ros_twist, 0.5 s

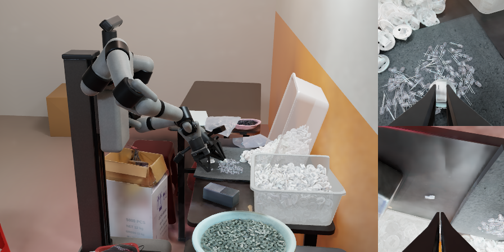R 398 -169 68, 43 -19 -88, -5 97 -23, 1. L 453 -16 52, 72 -37 -59, -43 -90 4, 11. Camera 471 -1757 830, -9 94 -34, 100 9 0

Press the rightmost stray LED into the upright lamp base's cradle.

right_twist: {linear: {x: 0.000, y: 0.000, z: 0.000}, angular: {x: 0.00, y: 0.00, z: 0.00}}
right_gripper: {position: 0.000}
left_twist: {linear: {x: -0.057, y: -0.013, z: -0.004}, angular: {x: 0.00, y: 0.02, z: -0.10}}
left_gripper: {position: 0.007}
